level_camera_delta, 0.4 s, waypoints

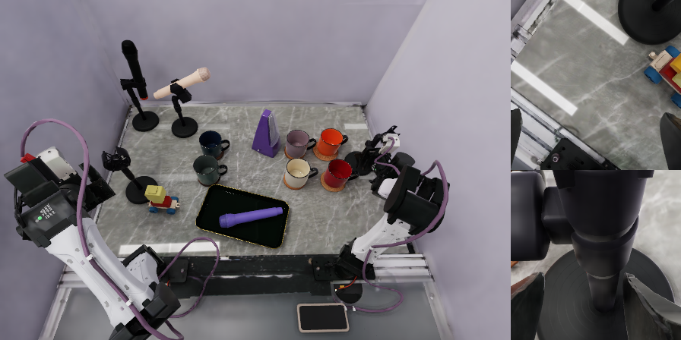R 448 776 541, -10 27 96, 99 6 8, 52. L -420 581 252, -44 71 55, 78 -1 63, 88. Camera 858, 2 86 51, 100 -2 0

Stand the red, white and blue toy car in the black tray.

R511468464506503495499 L541541514505538503501
